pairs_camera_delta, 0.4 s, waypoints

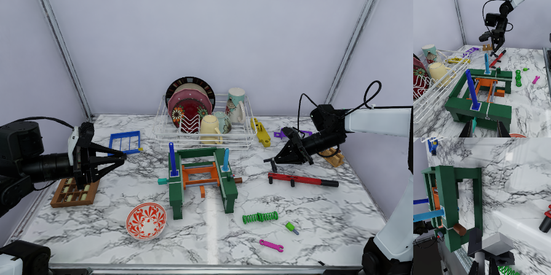R 235 70 732, -80 43 42, 60 57 56, 9. L -215 51 542, 90 -10 43, 39 66 -65, 24. Camera 652, 2 -77 -64

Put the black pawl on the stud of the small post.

R: position x=-32 y=+9 z=-35 rotation rx=+17.9 ry=-18.6 rz=-3.9 grip=-9 | L: position x=-2 y=-1 z=+5 rotation rx=-1.0 ry=-1.5 rz=-1.3 grip=-1
